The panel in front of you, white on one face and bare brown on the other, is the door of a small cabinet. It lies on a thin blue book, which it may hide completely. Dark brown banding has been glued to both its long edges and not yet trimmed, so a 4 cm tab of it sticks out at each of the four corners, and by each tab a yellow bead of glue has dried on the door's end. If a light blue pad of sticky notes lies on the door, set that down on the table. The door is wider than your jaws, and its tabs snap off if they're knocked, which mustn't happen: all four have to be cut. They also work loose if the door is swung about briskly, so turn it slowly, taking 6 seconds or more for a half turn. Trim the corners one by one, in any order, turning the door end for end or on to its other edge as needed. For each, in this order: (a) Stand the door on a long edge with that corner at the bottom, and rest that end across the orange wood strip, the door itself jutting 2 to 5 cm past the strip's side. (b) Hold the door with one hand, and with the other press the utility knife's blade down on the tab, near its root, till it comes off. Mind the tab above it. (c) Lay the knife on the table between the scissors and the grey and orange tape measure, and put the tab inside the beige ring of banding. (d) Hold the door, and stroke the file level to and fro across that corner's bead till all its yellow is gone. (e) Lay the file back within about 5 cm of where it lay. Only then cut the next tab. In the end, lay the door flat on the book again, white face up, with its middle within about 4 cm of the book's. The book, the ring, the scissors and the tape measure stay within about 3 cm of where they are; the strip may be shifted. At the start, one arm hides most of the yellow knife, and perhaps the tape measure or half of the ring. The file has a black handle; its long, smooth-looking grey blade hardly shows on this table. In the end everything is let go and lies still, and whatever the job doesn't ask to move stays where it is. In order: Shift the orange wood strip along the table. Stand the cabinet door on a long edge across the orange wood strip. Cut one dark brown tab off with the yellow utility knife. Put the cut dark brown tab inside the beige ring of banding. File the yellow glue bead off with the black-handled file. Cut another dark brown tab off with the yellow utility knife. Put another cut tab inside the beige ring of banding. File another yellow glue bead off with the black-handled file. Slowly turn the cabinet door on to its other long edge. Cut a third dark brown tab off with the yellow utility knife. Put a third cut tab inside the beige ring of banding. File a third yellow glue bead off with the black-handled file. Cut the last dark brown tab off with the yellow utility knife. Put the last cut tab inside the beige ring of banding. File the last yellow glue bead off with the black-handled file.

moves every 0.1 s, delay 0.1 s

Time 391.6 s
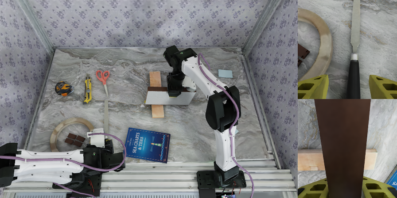C561 R532711381488599499504499400022 L456722324489569572599501514044

R499505501 L507501505508502499500
R499505501 L507501504508503500500
R499504501 L505500504507502499500
R499505501 L504498504506501498500
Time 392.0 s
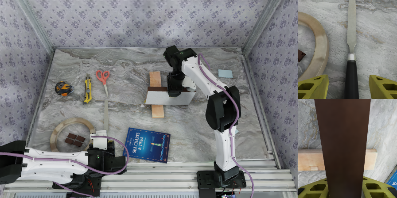C561 R532711381488599499504499400022 L458725324490566574599504510044

R499505501 L502496504506499497500
R499504501 L502495504505499498500
R499504501 L501495504505499499500
R499505501 L501495504504499499500
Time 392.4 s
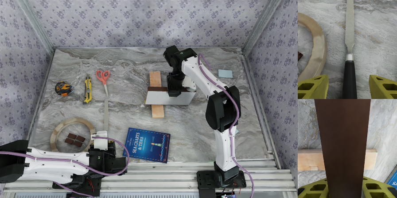C561 R532711381488599499504499400022 L458725324491565576599503510044

R499505501 L501496503504500499500
R499505501 L501497502
R499505501
R499505501
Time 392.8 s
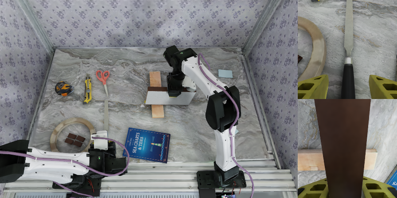C561 R532711381488599499504499400022 L459724325491562578599501510044

R499505501
R499505501
R499504501
R499505501
R499504501 L502500500499500499500
R499505501 L504500500500501498500
R499505501 L508502501500501496500
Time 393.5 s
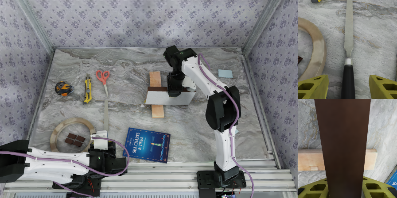C561 R532711381488599499504499400022 L459724325492562578599501510044

R499505501 L511503502500502495500
R499504501 L511507503500503496500
R499505501 L510511505500503497500
R499504501 L506515505500503499500
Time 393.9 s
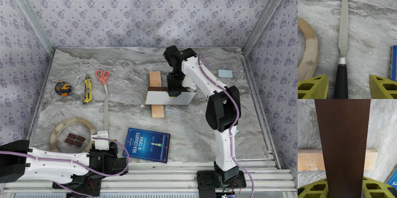C561 R532711381488599499504499400022 L461725326496562579600496509044

R499505501 L503517506
R499504501 L500517506
R499504501 L499516506499500501500
R499505501 L500514505
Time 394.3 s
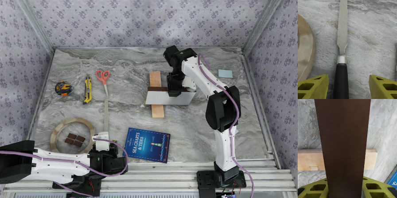C561 R532711381488599499504499400022 L460731327496561579600496508044

R499505501 L501513505
R499505501 L503512504
R499505501 L504511504
R499505501 L504511503
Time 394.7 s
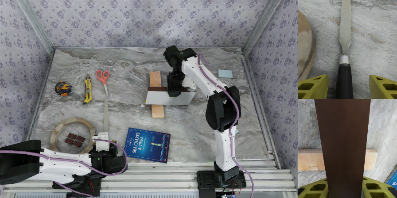C561 R532711381488599499504499400022 L459735328495561579600497509044

R499505501 L502510503
R499505501 L502508502
R499504502 L501507502498500501500
R499504501 L499508501498500503500
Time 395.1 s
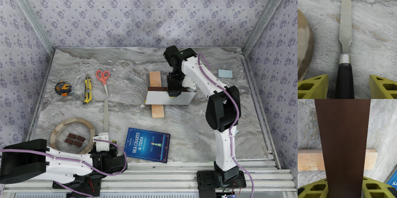C561 R532711381488599499504499400022 L459737328495561579600497508044

R499505501 L497508501498500503500
R499505501 L496507500498500503500
R499504502 L496506500498500503500
R499505501 L498505500498500503500
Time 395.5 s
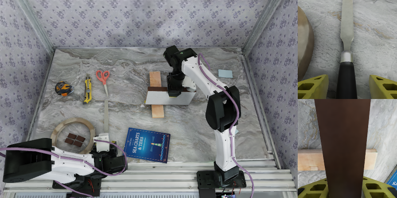C561 R532711381488599499504499400022 L458739328494561579600499509044

R499504501 L498504501498500502500
R499505501 L499503501
R499505501 L499502501
R499505501
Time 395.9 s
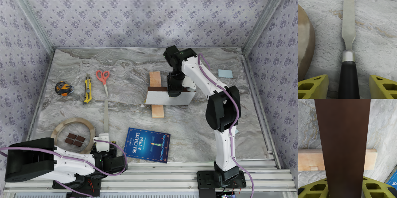C561 R532711381488599499504499400022 L458739328493561579600500509044

R499504501
R499504501
R499505501 L501502499
R499505502 L502502499
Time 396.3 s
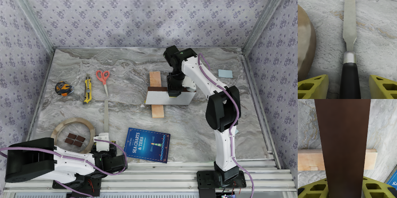C561 R532711381488599499504499400022 L457739329492561579600501509044

R499504502 L501502499
R499504501 L501502499
R499504501
R499505501
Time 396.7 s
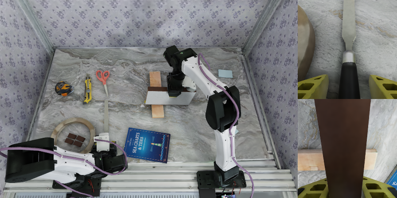C561 R532711381488599499504499400022 L458740329493561579600501509044

R499504501
R499505501 L500500499499500500460
R499505501 L500500499499500500460
R499505501 L500500499499500500477
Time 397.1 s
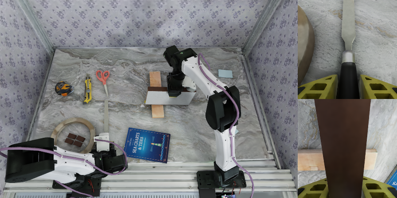C561 R532711381488599499504499400022 L458740329493562579600501509020

R499504501 L500500499499500500480
R499504501 L500500499499500500480
R499505501 L500500499499500500480
R499504501 L498501499499500501490
R499504502 L497501499499500502490
R499505501 L495499498499500503490
R499504501 L493498498498500505490
R499505501 L493492498498500505490
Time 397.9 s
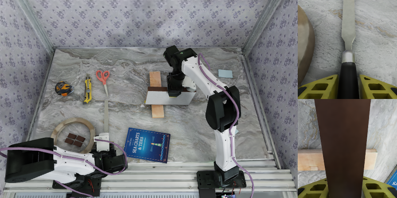C561 R532711381488599499504499400022 L457740329492562578600501509020

R499505501 L495487498499500504490
R499505501 L504481501500502501490
R499504501 L511476505501503500490
R499504502 L523472513503505498490
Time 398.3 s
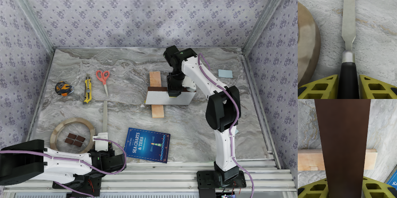C561 R532711381488599499504499400022 L457737327492565576600503507020

R499504501 L531470520505506498490
R499505501 L535472528505506498490
R499504501 L540474533506506497490
R499505501 L538477531506506497490
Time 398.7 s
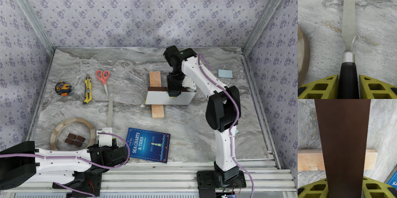C561 R532711381488599499504499400022 L463732333495566575600503504020

R499505501 L541481534507507496490
R499505501 L542482539507507495490
R499504501 L537483535508505495490
R499504501 L538484539508505494490
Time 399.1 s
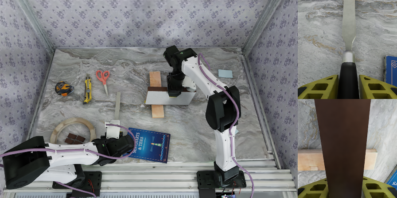C561 R532711381488599499504499400022 L470731340497567574600505499020

R499504501 L539485543508505494490
R499505501 L533486538508503494490
R499504502 L534486538508503494490
R499505501 L535486538508503494490
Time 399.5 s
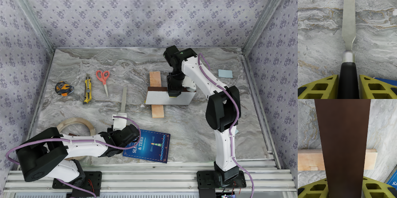C561 R532711381488599499504499400022 L475732347499568573600506496020

R499504501 L530486535508501494490
R499505501 L530486531509500494490
R499505501 L531486526509500494490
R499504501 L527486522508500494490
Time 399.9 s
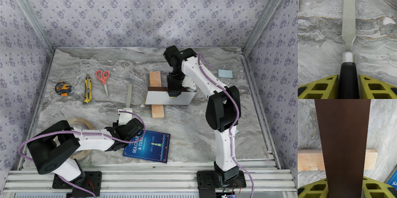C561 R532711381488599499504499400022 L481734353500568573600506494020

R499504501 L527485519508499494490
R499505501 L527485516508499494490
R499505502 L527486514508499494490
R499504501 L524488512508499495490
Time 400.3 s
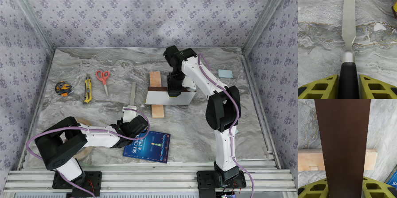C561 R532711381488599499504499400022 L485733356501568573600506494020

R499504501 L523488510508499495490
R499505501 L522488510508499495490
R499504501 L522486511508498494490
R499504502 L521486511508497494490
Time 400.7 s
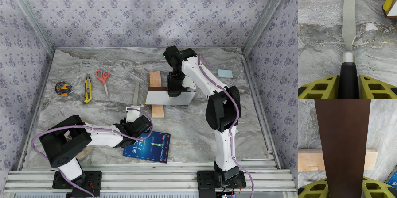C561 R532711381488599499504499400022 L489734356502568573599506491020

R499505501 L521486511508497494490
R499505501 L517487510508497495490
R499504501 L513488509508497496490
R499505501 L511488509507497496490
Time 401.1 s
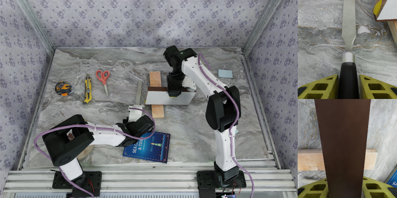C561 R532711381488599499504499400022 L492734357503568574599505491020

R499505501 L510488509507497496490
R499504501 L510487509508497496490
R499504501 L511487509508497496490
R499505502 L509488509507497496490
R499504502 L507489508506497496490
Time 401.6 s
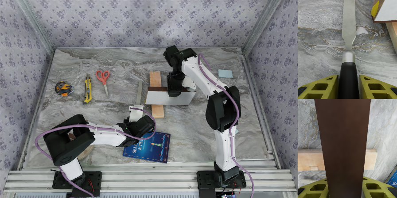C561 R532711381488599499504499400022 L493733357503566575600504492020

R499504501 L504492506505497496490
R499505501 L502495504503498498490
R499504501 L501498501
R499504501
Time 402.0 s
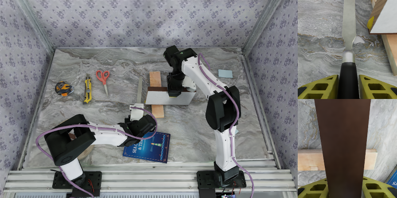C561 R532711381488599499504499400022 L494731359503563578600502494020

R499505501
R499504501
R499505502 L504502502500502500490
R498506503 L507503505
R498507503 L513504505500503500490
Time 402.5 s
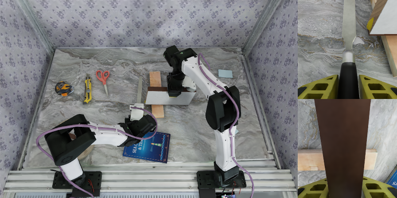C561 R532711381488599499504499400022 L494731359503562578600501495020

R497508504 L518504505499504500490
R497508505 L518503498499504500490
R497509505 L517503491499504501490
R497509505 L513504484499503501490
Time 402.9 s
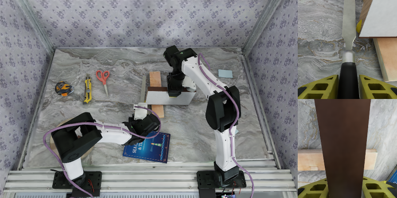C561 R532711381488599499504499400022 L499732361504562579600501494020

R497509505 L515505479498503500490
R497509505 L517505475497504499490
R497509505 L519505473496504499490
R497509505 L518505472496505498490
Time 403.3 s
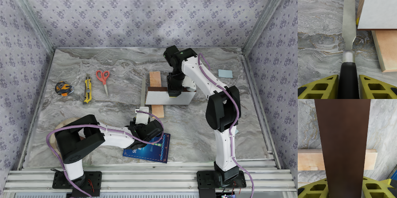C561 R532711381488599499505499400022 L500733355501560580600504496020

R497509505 L517505472496505498490
R497509505 L509503475495505498490
R497509505 L502502478494504498490
R497509505 L497500491494504498490
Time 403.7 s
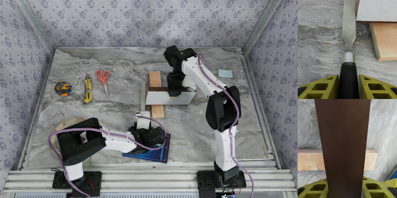C561 R532711381488599499505500400022 L500733351499558581600503499020

R497509505 L492498502494503499490
R497509505 L493497516494504499490
R497509505 L495497528494504500490
R497509505 L499498527496504500490
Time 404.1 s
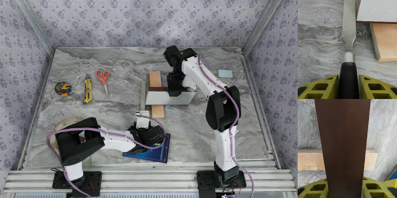C561 R532711381488599499505500400022 L499733355500560580600502499020

R497509505 L507498520497505500490
R497509505 L514501504497506500490
R497509505 L514507494496505502490
R497509505 L512510484496504503490
